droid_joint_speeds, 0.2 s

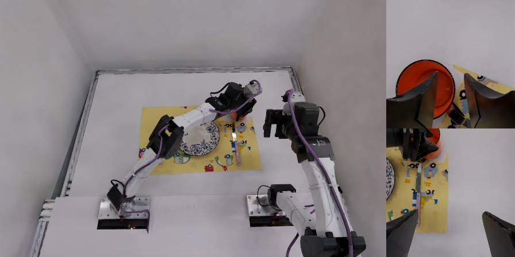R joints 0 47 53 -44 0 0, 246 -301 241, 78 1 -62, 1 -100 0, 90. L joints -49 149 130 -8 14 7, 427 -245 106, 38 -80 -45, -90 -44 1, 38. Camera -159 16 960, 49 0 -87, -2 -100 -1

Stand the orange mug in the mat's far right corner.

[0.00, 0.00, 0.00, 0.00, 0.00, 0.00, 0.01, 0.01, -0.31, 0.17, -0.44, 0.01, 0.00, 0.58]
